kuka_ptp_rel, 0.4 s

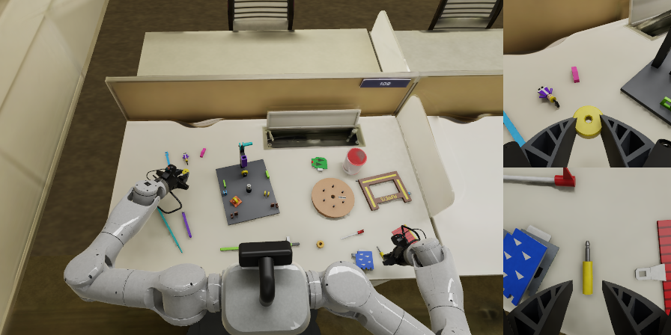R joints -7 41 -18 -112 34 35 47, 152 -520 53, 24 9 -97, 37 -93 0, 31. L joints 46 -13 -26 -98 -71 19 -10, 522 297 104, 69 -39 -61, -50 -87 0, 29. Camera -106 45 1272, 48 -3 -87, -4 -100 1

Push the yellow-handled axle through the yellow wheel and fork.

R: PTP_REL {A1 0.56, A2 -0.62, A3 -1.59, A4 0.76, A5 0.25, A6 -0.73, A7 -1.18}
R: GRIP(26.1)
L: PTP_REL {A1 -0.01, A2 0.00, A3 -0.05, A4 0.02, A5 -0.01, A6 0.04, A7 -0.03}
L: GRIP(0.0)
